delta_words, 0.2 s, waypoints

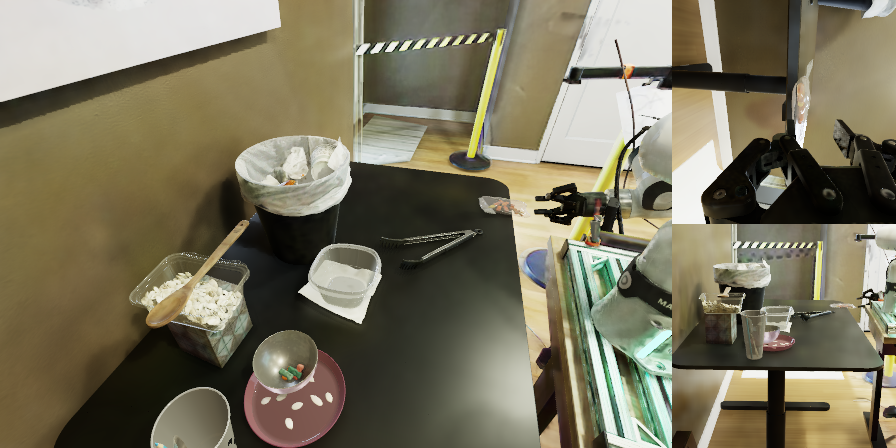R 613 614 881, -92 21 34, -20 -98 7, 45. Camera 642, -2 60 80, 100 4 0

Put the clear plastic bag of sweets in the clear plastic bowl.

R right 2 down 2 away 3 tipaway 0 open 1
